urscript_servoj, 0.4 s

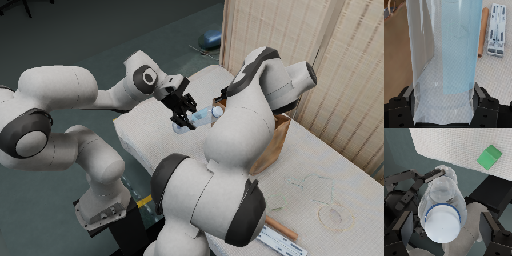R joints 0 3 22 -108 43 96 -37, 433 104 401, -40 59 -70, -8 -79 -61, 65. L joints 12 -41 -1 -164 -56 126 58, 377 188 307, 36 -60 -71, -86 -52 0, 49. Camera -82 -411 1170, 38 51 -77, 80 -60 0
servoj([-0.0072, 0.0522, 0.3925, -1.8775, 0.7563, 1.6841, -0.6485]) # right
rq_move(59) # right
servoj([0.2015, -0.7171, -0.0259, -2.8651, -0.9792, 2.2036, 1.0051]) # left
rq_move(108) # left

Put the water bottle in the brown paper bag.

servoj([-0.0070, 0.0213, 0.3946, -1.9271, 0.7967, 1.7195, -0.6841]) # right
servoj([0.2015, -0.7159, -0.0259, -2.8633, -0.9792, 2.2030, 1.0051]) # left
rq_move(228) # left
